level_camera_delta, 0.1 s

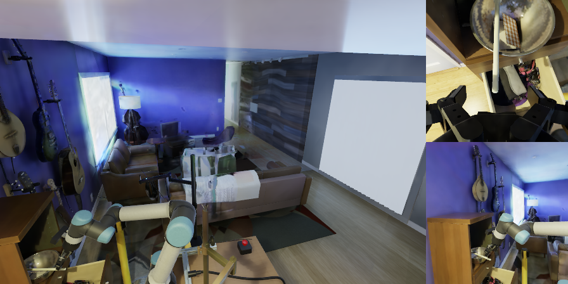R -740 889 807, -47 88 -3, -3 1 100, 85. Camera 1245, 0 31 95, 100 0 0

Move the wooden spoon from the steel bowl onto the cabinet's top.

R492498495502495504500
